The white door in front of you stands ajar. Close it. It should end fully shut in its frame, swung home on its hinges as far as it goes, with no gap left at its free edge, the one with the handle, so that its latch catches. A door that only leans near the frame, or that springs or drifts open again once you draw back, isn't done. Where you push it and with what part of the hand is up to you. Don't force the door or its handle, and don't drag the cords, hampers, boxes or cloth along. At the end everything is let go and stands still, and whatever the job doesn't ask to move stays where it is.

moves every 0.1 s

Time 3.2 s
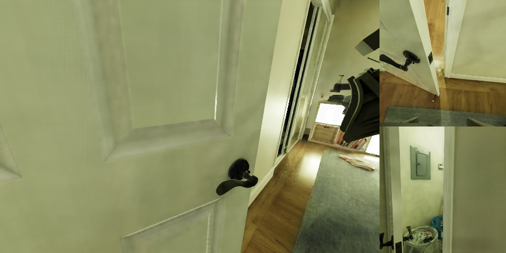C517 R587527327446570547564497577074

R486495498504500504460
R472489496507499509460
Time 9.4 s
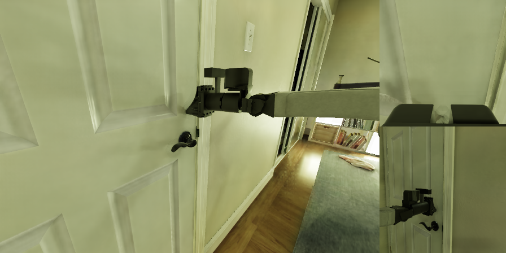C517 R501527386421505561561499579000

R497507507504499503500
R497507507504499503500
R497507507504499503500
R497507507504499503500
R497507507504499503500
R497507507504499503500
R497507507504499503500
R497507507503499503500
R501504503503499502500
R505502499503499502500
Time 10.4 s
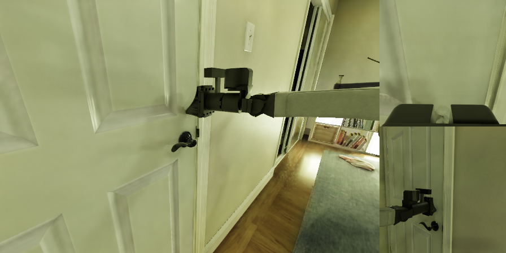C517 R501527386421505561561499579000

R512499491501499500540
R520495484499500497540
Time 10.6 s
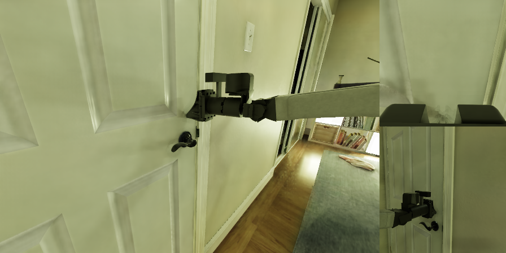C517 R503532385421508561561499579019

R526480476498500495540
R530466471498500496540
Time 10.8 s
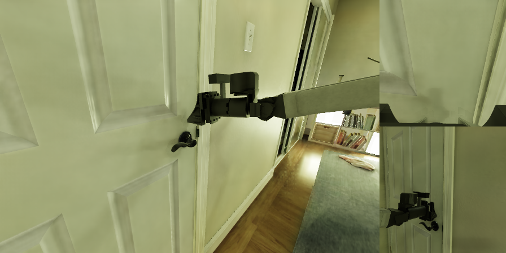C517 R507531382422513561561499579052

R524465476500500498527
R524474478498500496516
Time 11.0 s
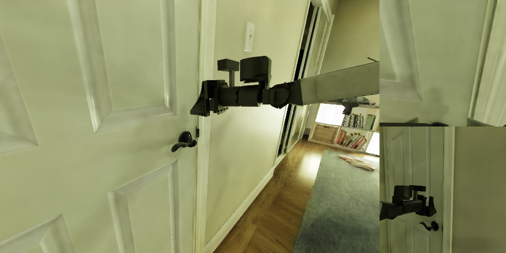C517 R511522379421510561561499579075

R520491478496500493500
R519508478494500490500
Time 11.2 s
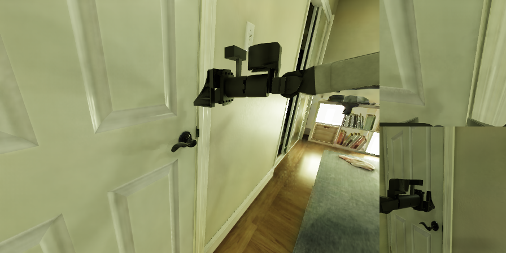C517 R514516376421510561561499579075

R518516479493500489500
R519510479492500488500
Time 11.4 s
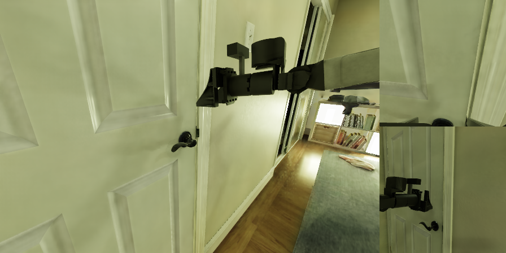C517 R516517373421514560561499579074

R522501478492500488500
R519498483494500490500
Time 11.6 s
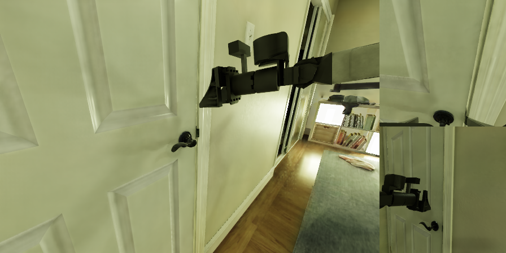C517 R518516371422520560561499580074

R514499488496500493500
R508504493497500495500
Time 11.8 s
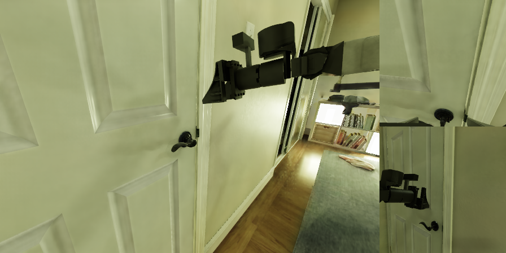C517 R520514369422521559560499580074

R505510495497500495500
R504511496497500495500
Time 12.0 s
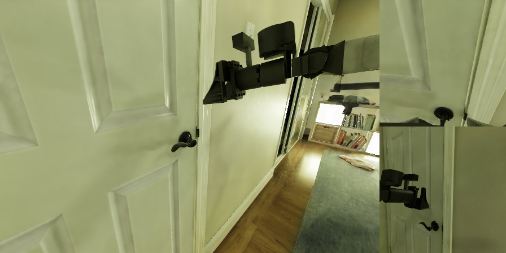C517 R520515369423522559560499580074

R504509496498500496500
R503506497499500497500
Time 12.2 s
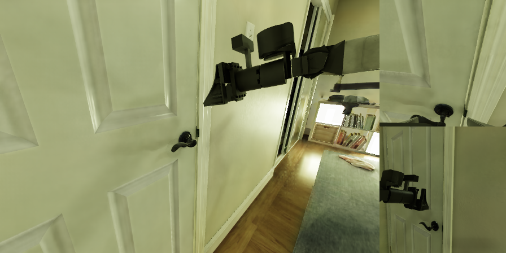C517 R520516369423524559560499580074

R502503498
R501501498
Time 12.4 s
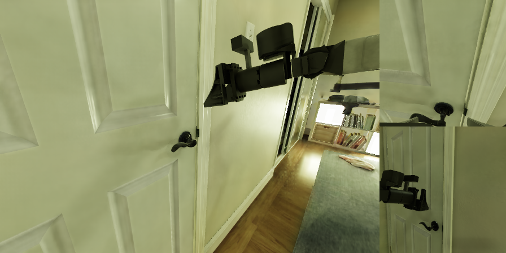C517 R520517369423525559560498580074

hold
hold
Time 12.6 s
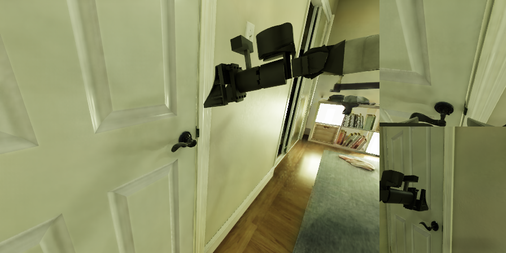C517 R520517368423526559560498580074

hold
hold
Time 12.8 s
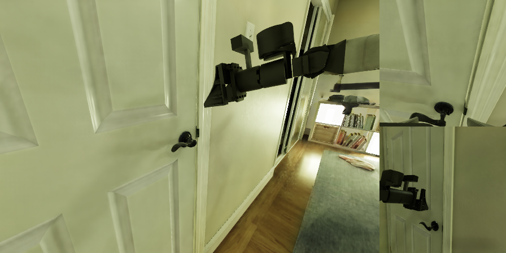C517 R521516368423525559560498580074

hold
hold
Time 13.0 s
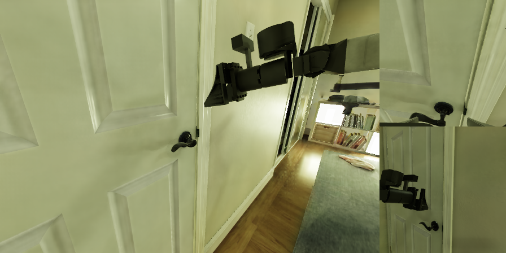C517 R521516368423525559560498580074

hold
hold
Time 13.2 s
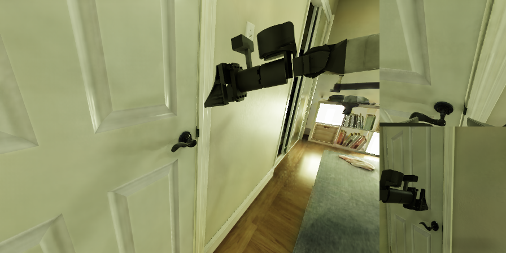C517 R521516368423526559560498580074

hold
hold
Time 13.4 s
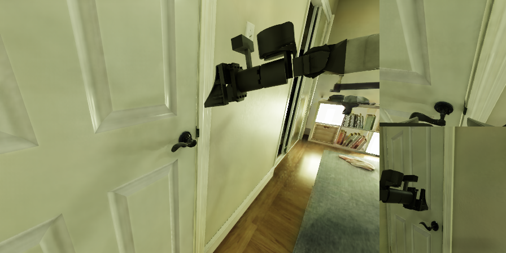C517 R521517368423526559560498580074

hold
hold
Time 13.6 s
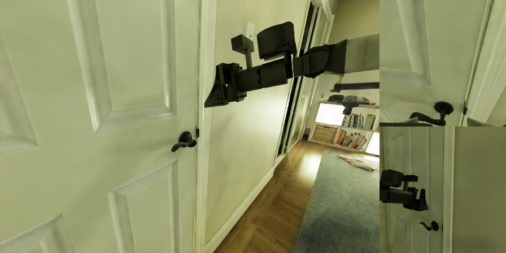C517 R521517368423526559560498580074

hold
hold
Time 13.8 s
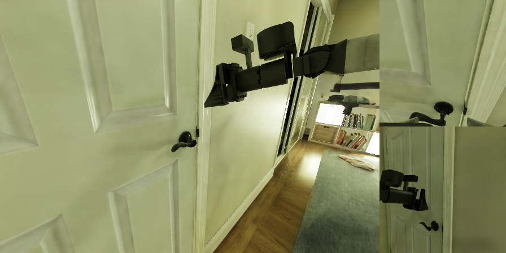C517 R521517368423526559560498580074

hold
hold
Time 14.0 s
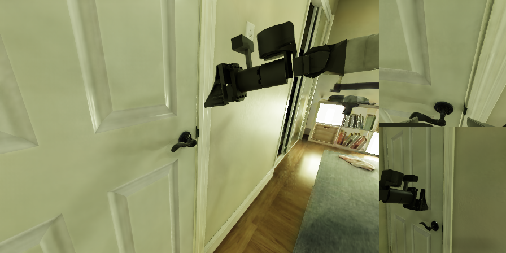C517 R521517368423526559560498580074

hold
hold
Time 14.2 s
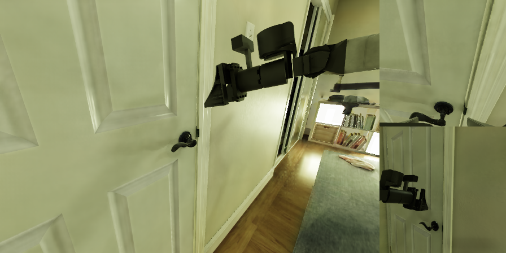C517 R521517368423526559560498580074

done
